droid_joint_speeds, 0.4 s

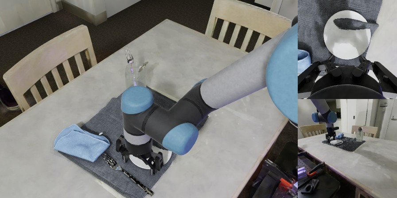R joints -180 -66 121 -145 -90 79, 499 130 17, 0 0 -100, -98 -19 0, 85. Camera 161 497 803, 45 -54 -71, -77 -63 0

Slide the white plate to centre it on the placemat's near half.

[-0.09, 0.00, 0.00, 0.00, 0.00, -0.09, 0.00]
